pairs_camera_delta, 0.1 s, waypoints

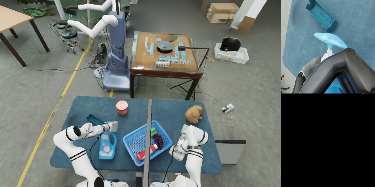R 342 323 1173, -11 43 89, 51 -75 42, 65, tips 0 81 136, -11 135 157, -15 76 85, -31 80 76, -49 80 72. L -270 288 1188, -57 33 75, 82 12 56, 32, tips 3 93 120, 21 124 141, 24 82 98, 35 81 74, 51 81 66. Camera 1266, 3 -62 -79

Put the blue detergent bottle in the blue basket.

R: position x=+0 y=+0 z=+0 rotation rx=-0.1 ry=-0.1 rz=+0.1 grip=+7 thumb thumb_x=+0 thumb_y=+1 thumb_z=-1 index index_x=+0 index_y=+0 index_z=+0 | L: position x=+38 y=-13 z=-56 rotation rx=+0.0 ry=+0.0 rz=-0.6 grip=-32 thumb thumb_x=+0 thumb_y=+0 thumb_z=+0 index index_x=+0 index_y=+0 index_z=+0
